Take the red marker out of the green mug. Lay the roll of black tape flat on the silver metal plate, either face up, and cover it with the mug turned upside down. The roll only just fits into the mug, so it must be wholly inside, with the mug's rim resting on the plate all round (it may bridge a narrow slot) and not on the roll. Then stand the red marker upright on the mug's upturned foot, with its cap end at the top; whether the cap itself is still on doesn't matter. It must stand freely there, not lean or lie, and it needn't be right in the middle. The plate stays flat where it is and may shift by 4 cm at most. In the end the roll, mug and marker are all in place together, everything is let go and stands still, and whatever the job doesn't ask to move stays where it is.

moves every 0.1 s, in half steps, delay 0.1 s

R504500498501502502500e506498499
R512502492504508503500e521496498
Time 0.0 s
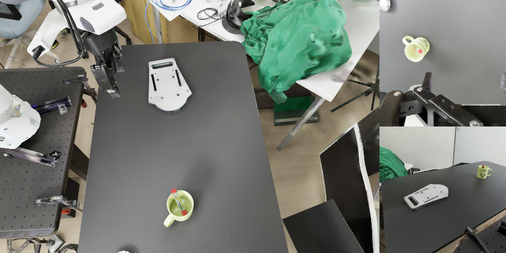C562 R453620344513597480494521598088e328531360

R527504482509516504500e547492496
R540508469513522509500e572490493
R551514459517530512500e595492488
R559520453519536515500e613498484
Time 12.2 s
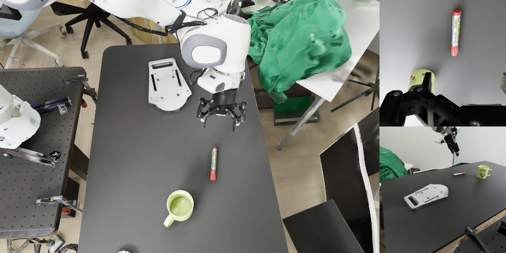C562 R517683340492591458598500481088e413576380

R417556298529560490500e515482405
R383560268532574484500e509476388
R350558269528582479500e498472385
R324554279524588477500e486472386
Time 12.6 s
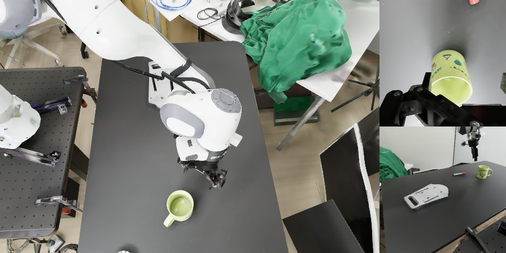C562 R493694293486598484574500433088e414572361

R306548300517588476500e476474389
R304540328512584479500e470476401
R321530371506572481500e468478418
R359522414504556485500e473484442
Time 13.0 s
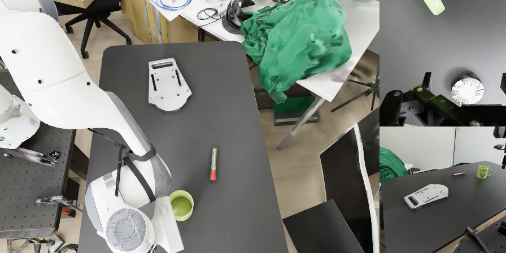C562 R455702258495600499526500403088e410568342

R418512456500532491500e482490469
R477504489499510498500e495496494
R509500504
R508500503
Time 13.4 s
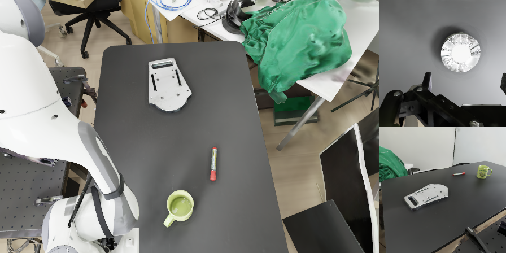C562 R440704250499600500506500400088e407566335

R498502496
R497502495
hold
hold
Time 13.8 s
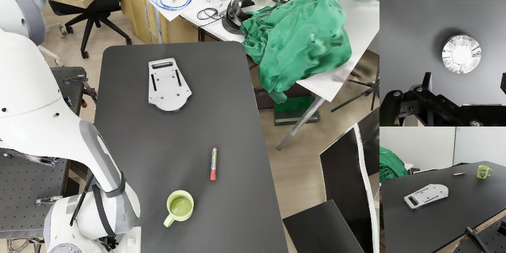C562 R440704249499600500506500400088e407567335

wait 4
R502510499
R504520498
R507542496
R511558495
R508568494
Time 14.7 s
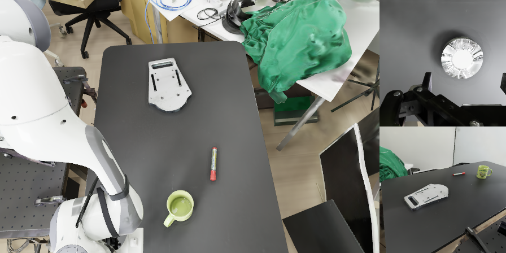C562 R441710249499600500506500400088e409570333

R506566495
R505552497
R506544499
R504526498
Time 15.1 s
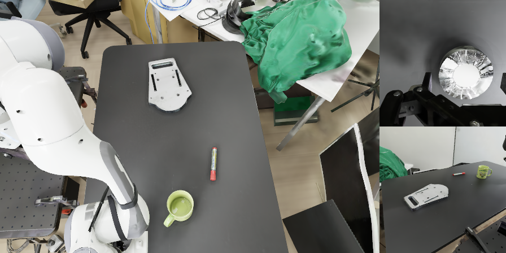C562 R442724248499600500506500400088e412579329

R502516499
R502502499501500497460
R503500501501500497460
R500500500499500498460
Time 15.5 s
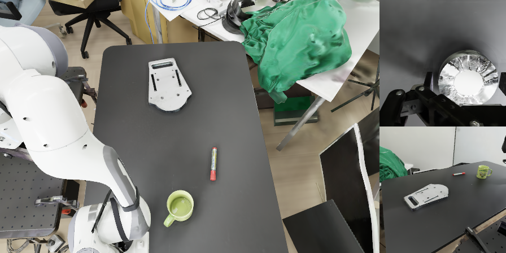C562 R442726248499600500506500400075e413581328

R500498500500500500460
R501500502500500500460
R501500502500500500460
R501490502500500500460
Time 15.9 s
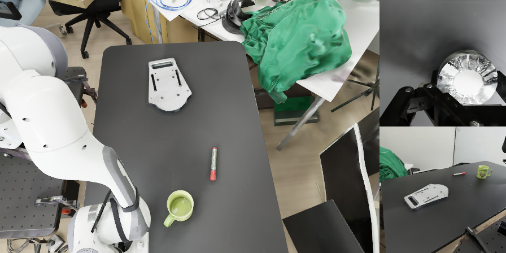C562 R442726248500600500506500400072e412581328

R501480502
R498454501
R496436502
R496426502
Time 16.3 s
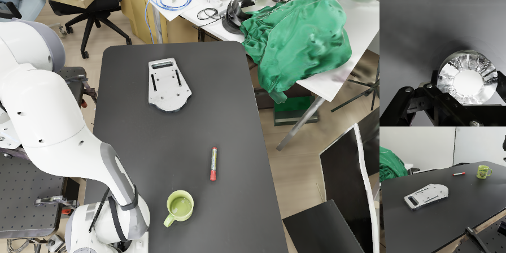C562 R442719248500600500506500400072e411577330

R497428504
R496430502
R496428502
R496428502
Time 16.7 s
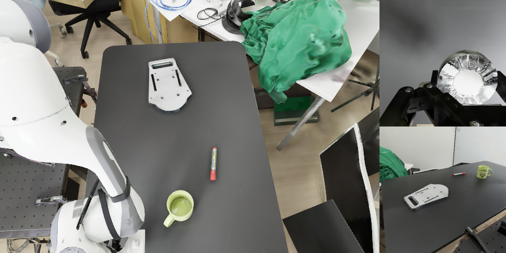C562 R442704248500600500506500400072e407567334

R495428503
R495432503
R496432504
R497450504
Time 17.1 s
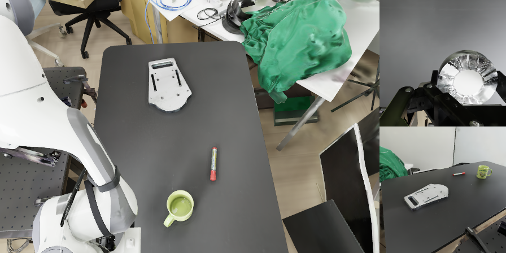C562 R442690248500600500506500400072e403560338

R496468502
R496490500
R496496500
hold
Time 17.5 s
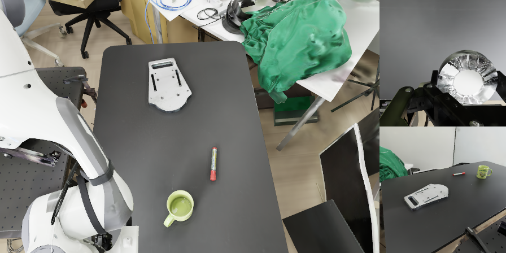C562 R442686248500600500506500400072e401557340

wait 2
R518502522501492502490e503498510
R569514580501466502490e510498533
R633532666500432504490e517500565
R672546754497406504490e518500598
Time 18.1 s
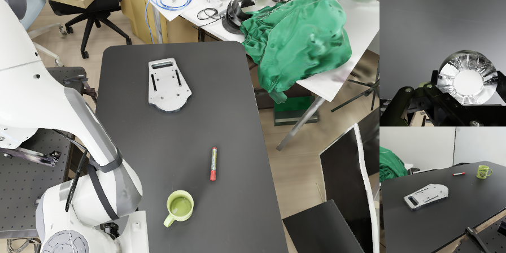C562 R456689265498600501533502406072e402557347

R667552824499386503490e510500618
R586528698500432500490e502498571
R561524720500428500490e493498571
R545526795503384501490e480494584
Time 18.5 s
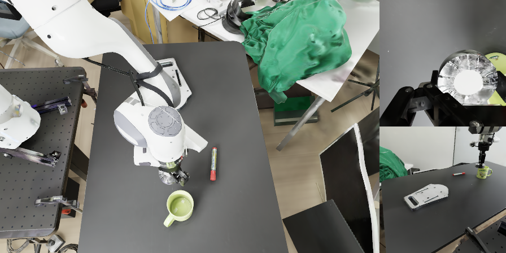C562 R479696315496600498585502447072e403557368

R544522775502422499490e483498582
R499528774498428496490e476502595
R464520740502398499490e470498564
R473506719506434499490e471494550
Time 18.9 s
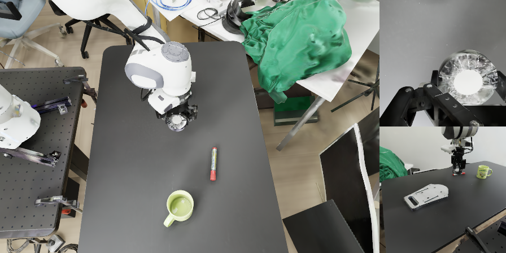C562 R483701379497600499598503518072e398557383

R446510708500446496490e465498564
R447512634501436497490e478500536
R448502642504452498490e476498532
R469502572502484499490e484500521
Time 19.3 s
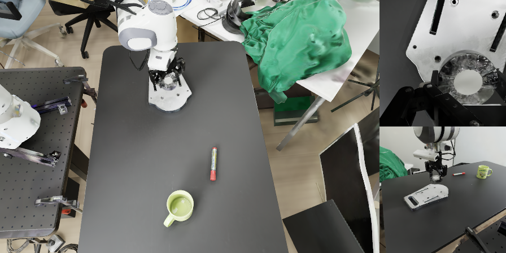C562 R470703420500600500584500555072e393556391

R506502486
R516498474
R501500506
R496500513
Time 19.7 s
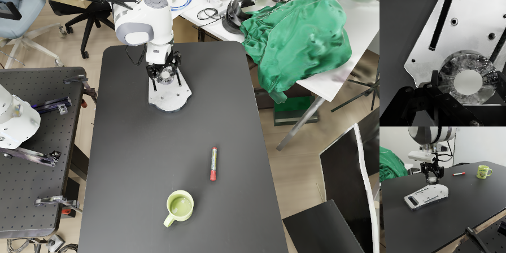C562 R471703418500600500584500555072e392556393

hold
R503500496
R499502503
R498502505
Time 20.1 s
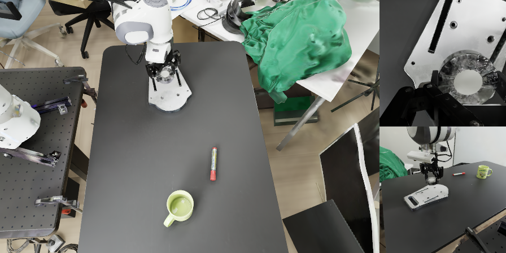C562 R471703418500600500584500555072e392556393

hold
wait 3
R502508499
R503518501
R504540500
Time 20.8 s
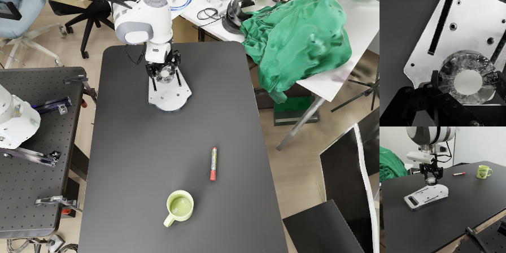C562 R471704418500600500584500554072e393558394

R506554504
R507560501
R506554504
R502540504
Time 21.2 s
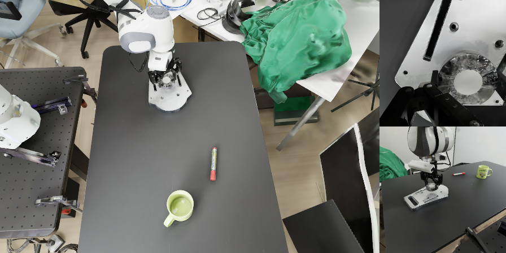C562 R472716418500600500584501554072e397564397

R502530504
R501518502
R501510502
R500502500500498500516
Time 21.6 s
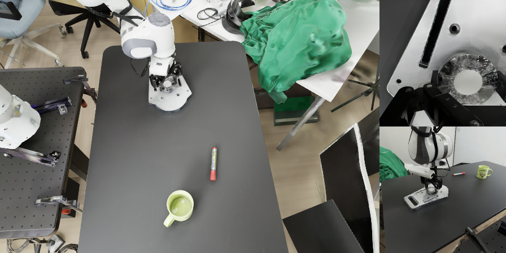C562 R472720418500600500584500554072e400568398

R499500503500498500516
R500498500500500500516
R498498501500500500510
R498490501
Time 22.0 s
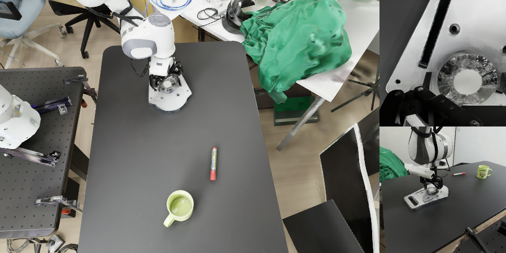C562 R472721418500600500584500555088e400567398

R498480501
R497456499
R496440497
R496430497
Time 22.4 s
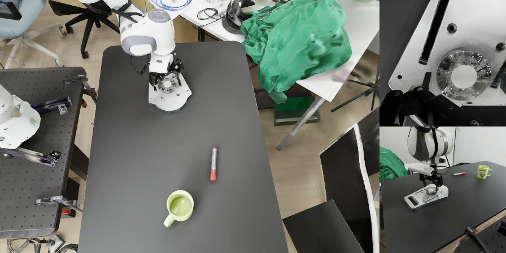C562 R472713418500600500584500555088e397563396

R495430498
R496434496
R496436497
R496454497
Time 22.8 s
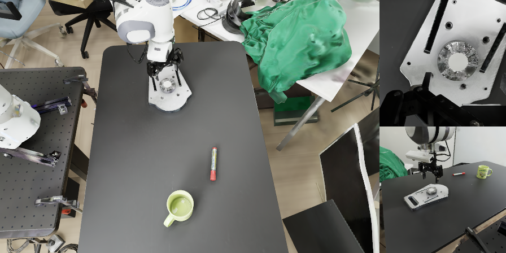C562 R472699418500600500584500555088e391555393

R496472497
R496492497
R496498497
R496498497
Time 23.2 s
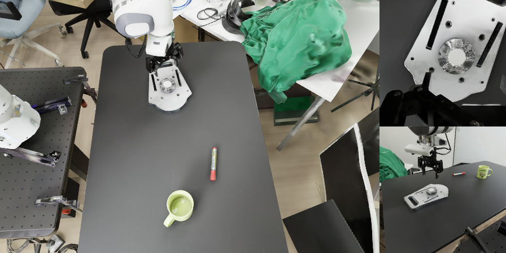C562 R472696418500600500584500555088e389553392

hold
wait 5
R504500491500504500500e503500496
R517500462502512504500e512502487
R537502421504520504500e526504471
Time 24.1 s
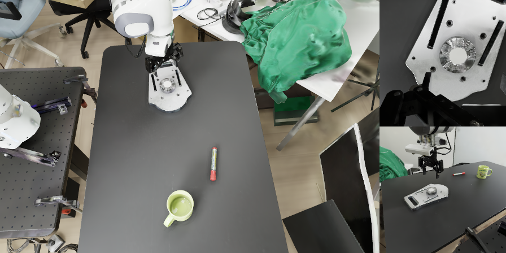C562 R473696416499600500586501551088e390553390

R554502381508530507500e538508454
R558504352513538507500e545512442
R554502332516544510500e546514430
R548500310520548508500e544514418
